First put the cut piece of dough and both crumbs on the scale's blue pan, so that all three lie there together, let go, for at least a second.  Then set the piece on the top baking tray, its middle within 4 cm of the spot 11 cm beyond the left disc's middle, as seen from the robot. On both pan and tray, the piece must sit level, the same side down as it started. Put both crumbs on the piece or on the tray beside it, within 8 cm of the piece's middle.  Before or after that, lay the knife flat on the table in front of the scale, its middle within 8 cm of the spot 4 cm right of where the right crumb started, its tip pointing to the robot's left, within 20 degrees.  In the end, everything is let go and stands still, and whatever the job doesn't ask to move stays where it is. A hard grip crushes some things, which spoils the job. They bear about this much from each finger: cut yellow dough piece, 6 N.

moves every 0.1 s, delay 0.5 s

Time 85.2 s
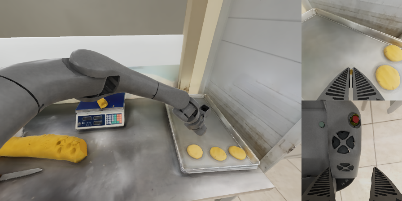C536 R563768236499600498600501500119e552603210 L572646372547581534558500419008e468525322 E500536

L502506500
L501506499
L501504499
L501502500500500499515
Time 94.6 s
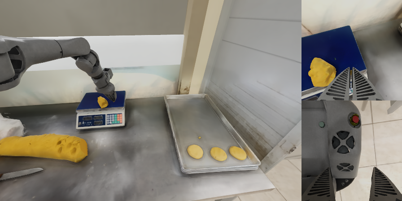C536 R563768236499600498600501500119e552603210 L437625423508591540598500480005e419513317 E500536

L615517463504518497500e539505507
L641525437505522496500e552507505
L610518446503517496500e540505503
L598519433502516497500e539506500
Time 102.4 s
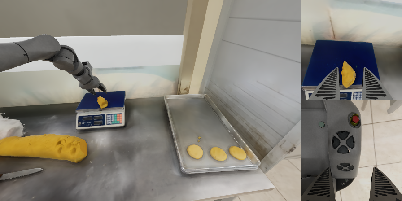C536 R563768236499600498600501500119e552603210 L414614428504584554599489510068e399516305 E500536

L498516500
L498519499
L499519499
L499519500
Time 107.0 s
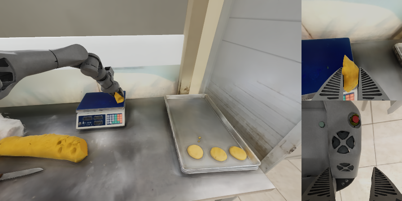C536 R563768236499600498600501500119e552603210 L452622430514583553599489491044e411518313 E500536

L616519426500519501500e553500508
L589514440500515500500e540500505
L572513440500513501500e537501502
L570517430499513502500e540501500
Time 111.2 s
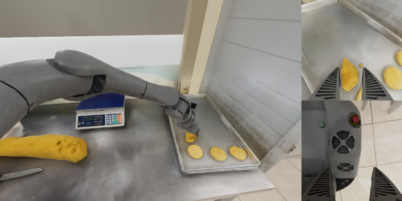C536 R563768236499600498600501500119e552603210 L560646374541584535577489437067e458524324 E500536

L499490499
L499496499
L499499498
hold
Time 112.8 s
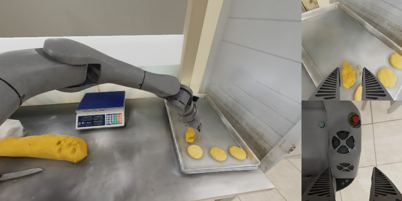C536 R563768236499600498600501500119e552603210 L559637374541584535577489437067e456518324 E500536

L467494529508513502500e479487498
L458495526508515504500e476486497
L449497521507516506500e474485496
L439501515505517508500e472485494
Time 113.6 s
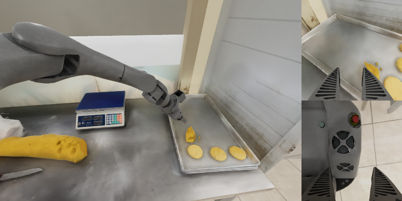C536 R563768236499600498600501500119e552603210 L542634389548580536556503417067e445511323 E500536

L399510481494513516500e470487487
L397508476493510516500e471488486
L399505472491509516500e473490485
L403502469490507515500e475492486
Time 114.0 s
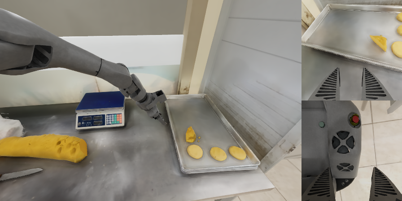C536 R563768236499600498600501500119e552603210 L513638390544586526532512406067e433506320 E500536

L409499468490505514500e477493486
L418497468491504513500e479494486
L431496470492503511500e483495488
L444495474493502509500e486497490
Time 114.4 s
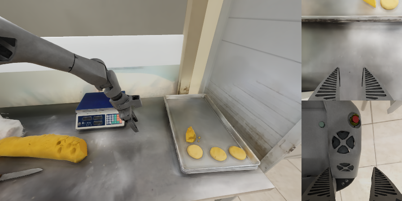C536 R563768236499600498600501500119e552603210 L473643380526596510512507401067e422501315 E500536

L460495481495501507500e490498493
L476497489497500504500e494499496
L489499495e498500499
L495500499
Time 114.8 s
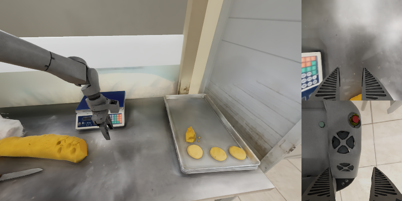C536 R563768236499600498600501500119e552603210 L438643366507600495504495400067e414499310 E500536

L497500500
L498500500
L498500500
L497500500
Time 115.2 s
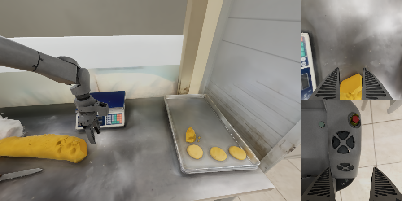C536 R563768236499600498600501500119e552603210 L425641359500599489504489401067e410498307 E500536

L498501500
hold
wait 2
L492498506501500500500e497500498
L468493522506498501500e488502492
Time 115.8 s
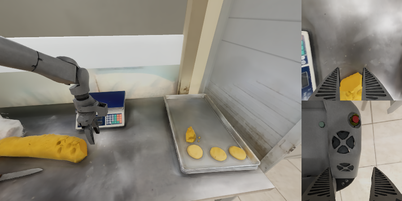C536 R563768236499600498600501500119e552603210 L424641359499599489504489401067e410498307 E500536

L433487536510496501500e474504482
L397481540514494502500e463508472
L366480524513492504500e457513464
L348484494510490506500e455518457
L342495455505490508500e458523453
L353508420500490507500e463527451
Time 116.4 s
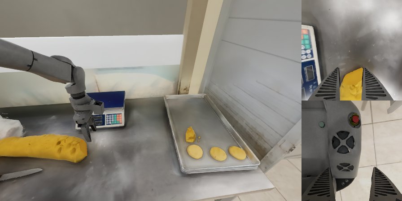C536 R563768236499600498600501500119e552603210 L414640365498600494505494400067e407499304 E500536

L379519397495490505500e470529454
L410526390492491503500e478528460
L442527402492493501500e485523468
L470519437495495500500e492515480
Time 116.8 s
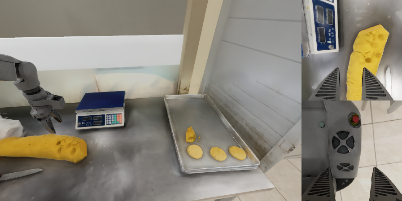C536 R563768236499600498600501500119e552603210 L359633369488599508513509401067e392505291 E500536

L491508475e497506491
L499502496
L501499504
L501499504
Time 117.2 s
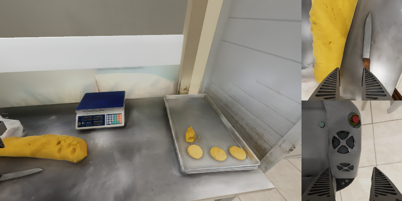C536 R563768236499600498600501500119e552603210 L314640329480598498523503403067e381515275 E500536

L501500502
L502500502
L502500502
hold
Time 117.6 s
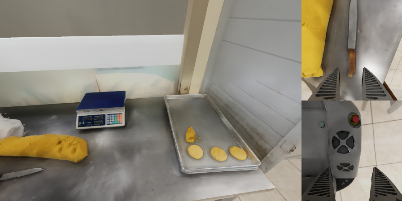C536 R563768236499600498600501500119e552603210 L309644317479598494527499404067e379518271 E500536

hold
hold
L500507499
L500512498
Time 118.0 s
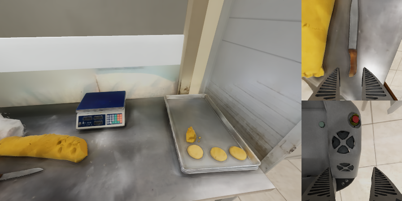C536 R563768236499600498600501500119e552603210 L309643318480598494527500404067e379517271 E500536

L500515497
L499515496499499500500
L499513496
L499514495499499501500e500508503
L501515497e500509502
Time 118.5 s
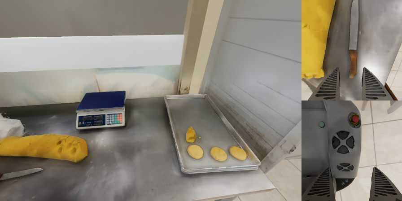C536 R563768236499600498600501500119e552603210 L309645318480598495526500404067e379518271 E500536

L500518493499499500500
L500517494
L499514496
L500514497
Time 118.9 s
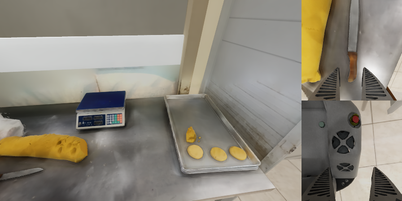C536 R563768236499600498600501500119e552603210 L309650318480598495528500404067e380520275 E500536

L501515498
L501515498
L501512498
L500509498
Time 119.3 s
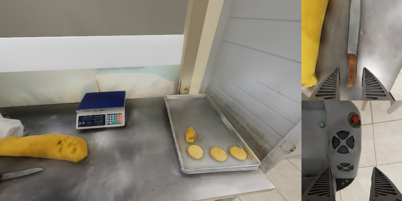C536 R563768236499600498600501500119e552603210 L310656317480598494529500404067e381523277 E500536

L500505499500499500494
L501502500500500500494
L500500501500500500488
L500500501500500500488
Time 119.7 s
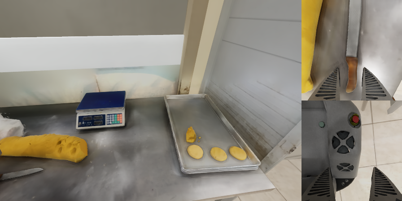C536 R563768236499600498600501500119e552603210 L310661316480598494529500404067e382526281 E500536

L500500501500500500488
L501500501500500500488
L501500501500500500488
L500500500500500500488
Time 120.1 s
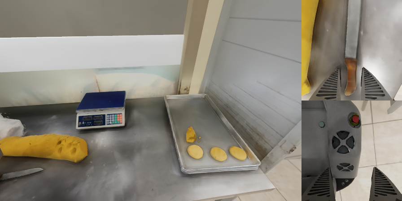C536 R563768236499600498600501500119e552603210 L310663316480598494529500404059e382528282 E500536

L499500500500500500488
L499500500500500500488
L500500500500500500494
L501500500500500500494
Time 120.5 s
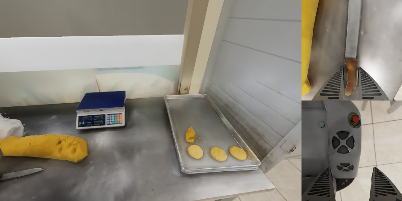C536 R563768236499600498600501500119e552603210 L310663316480598494529500404039e382528282 E500536

L501498500500500500494
L499496499500500500504
L498491499
L498487499
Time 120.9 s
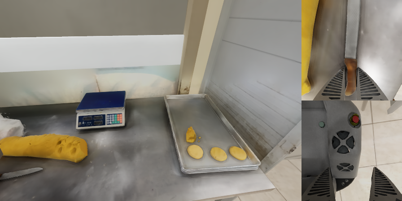C536 R563768236499600498600501500119e552603210 L309663316480598494529500404033e382528282 E500536

L500484501
L500484502
L499483502
L499487502
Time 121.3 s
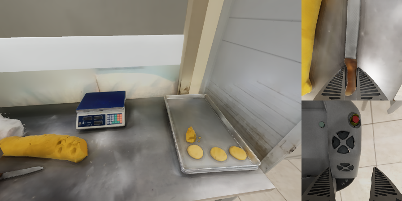C536 R563768236499600498600501500119e552603210 L310662316480598494529500404033e382527281 E500536

L499488502
L499486500
L499484501
L500484503
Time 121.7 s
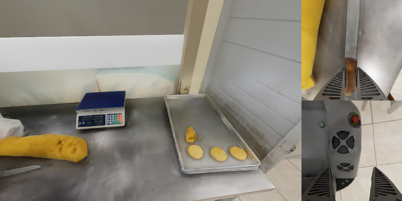C536 R563768236499600498600501500119e552603210 L310656316481598493529499404033e381523277 E500536

L500484502
L500488502
L499487504
L499485502
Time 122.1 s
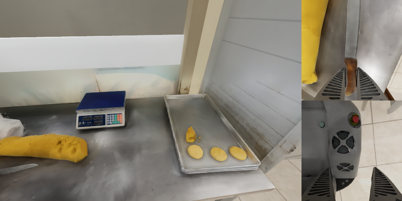C536 R563768236499600498600501500119e552603210 L310651316481598493529499404033e380521273 E500536

L499483503
L499481506
L499481505
L499486505
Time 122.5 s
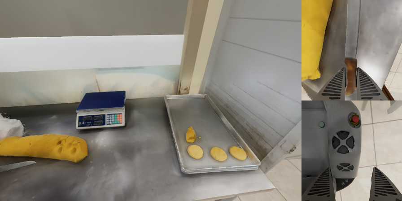C536 R563768236499600498600501500119e552603210 L310646316481598494529500404033e379519269 E500536

L499493502
L499498499
hold
hold
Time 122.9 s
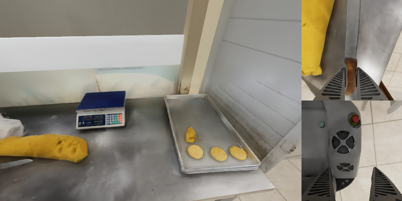C536 R563768236499600498600501500119e552603210 L310640315481598493530499404033e379517267 E500536

hold
hold
hold
L504499508500504500500e500499501
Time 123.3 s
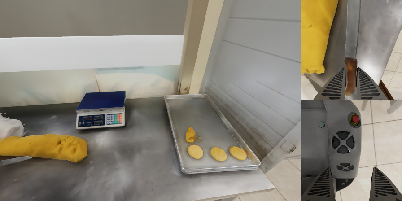C536 R563768236499600498600501500119e552603210 L310638317481598494530500404033e379516266 E500536

L515494531502515501500e501495502
L535490558503530502500e502490504
L559480586505544502500e503485506
L585474594505554502500e505482509
L607477580502559502500e506481510
L621476563501562502500e507480510
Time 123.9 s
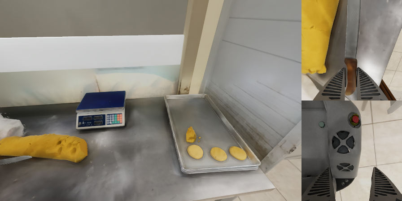C536 R563768236499600498600501500119e552603210 L311637319480598495525500403033e379515266 E500536

L623480536498561503500e507481509
L613484511496556505500e507482508
L592489495495547505500e507485508
L566492487495536505500e506488507
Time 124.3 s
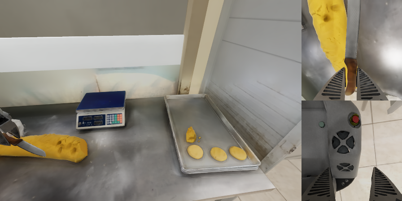C536 R563768236499600498600501500119e552603210 L336629352479597514463506407033e380509269 E500536

L539497488496522503500e504493505
L517500493498509501500e502498503
L505501498
L502501499
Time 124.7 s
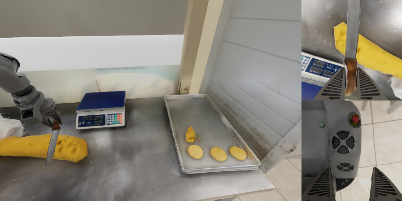C536 R563768236499600498600501500119e552603210 L381621365490596525407500463033e383502272 E500536

hold
hold
L501500502e501498503
L501500509501503501500e504496506
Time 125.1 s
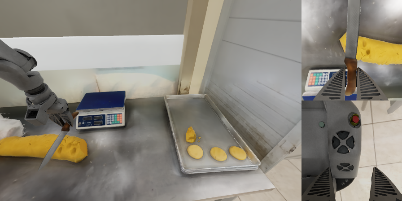C536 R563768236499600498600501500119e552603210 L395619362493597523401496489033e384499273 E500536

L502501520503506503500e507494511
L505502529505509504500e510493516
L510503535506513504500e513492521
L519503540506517505500e517491526
L531505542505521505500e521493531
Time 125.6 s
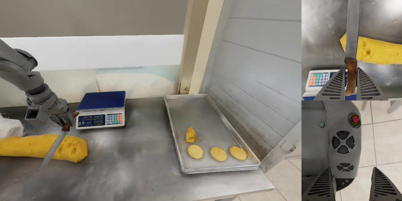C536 R563768236499600498600501500119e552603210 L395619362493597523401495490033e385499274 E500536

L543510540504526504500e524496534
L556517533501530503500e526499536
L568521524499532502500e529502537
L576528511497534501500e531506537
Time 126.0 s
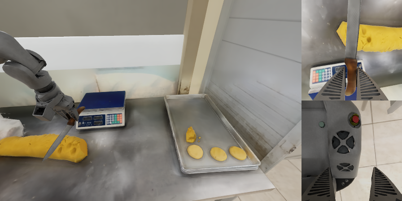C536 R563768236499600498600501500119e552603210 L398619375492595532401490505033e389496280 E500536

L581533497494536501500e532509535
L581534484492536501500e532512533
L575537471490534501500e531514530
L567535464490531501500e529515525
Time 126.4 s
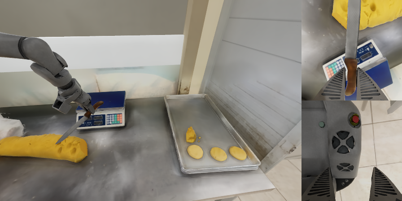C536 R563768236499600498600501500119e552603210 L416621390500592538410484541033e398494293 E500536

L557531462490527501500e525515521
L544526463491523501500e521513517
L531520469493517500500e516510512
L520511481496510500500e510506507
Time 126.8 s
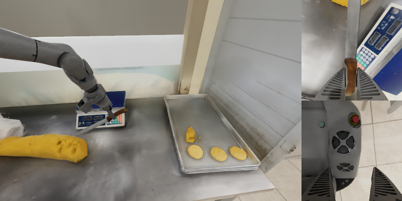C536 R563768236499600498600501500119e552603210 L446632388515595527441487580033e409497305 E500536

L510505492498504500500e504504503
L504502496
L500502497
L500501498
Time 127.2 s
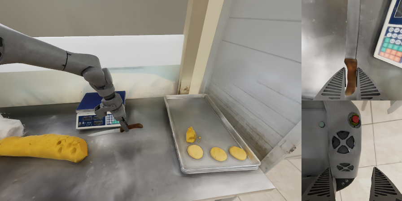C536 R563768236499600498600501500119e552603210 L466643375520598509472497596033e418502313 E500536

L500501498
L500501498
hold
hold
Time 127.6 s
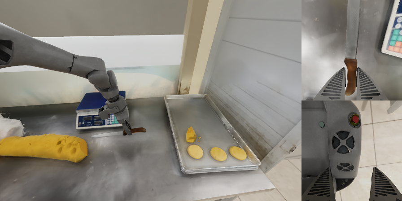C536 R563768236499600498600501500119e552603210 L469645372520598505478500598033e420503315 E500536

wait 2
L500507500
L500513500
L501515501
L502515502
L502515502
L502512502
L502512501
L501514502
L501516502
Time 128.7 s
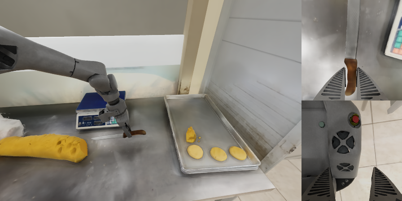C536 R563768236499600498600501500119e552603210 L469649371520598504478500598033e421506316 E500536

L501515502
L502514501
L501512501
L501510501
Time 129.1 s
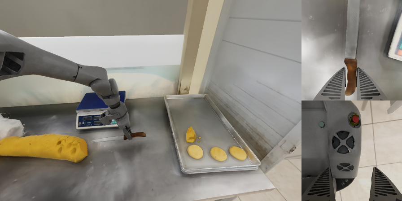C536 R563768236499600498600501500119e552603210 L469654371520598504478500598033e422509317 E500536

L501508502
L501505502
L501503502
L501502503
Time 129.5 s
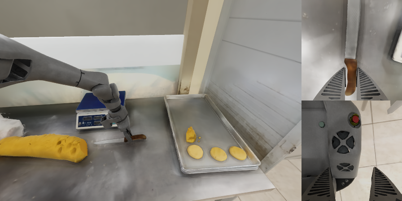C536 R563768236499600498600501500119e552603210 L469660371520598504478500598033e423513318 E500536

L501501503
L502500502501500499526
L502500502501500499526
L501500502500500500518
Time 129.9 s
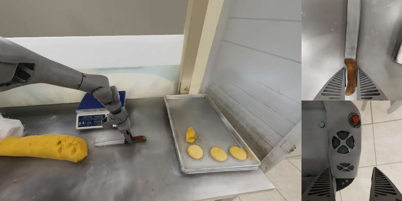C536 R563768236499600498600501500119e552603210 L469662371520598504478500598033e423515319 E500536

hold
hold
hold
hold
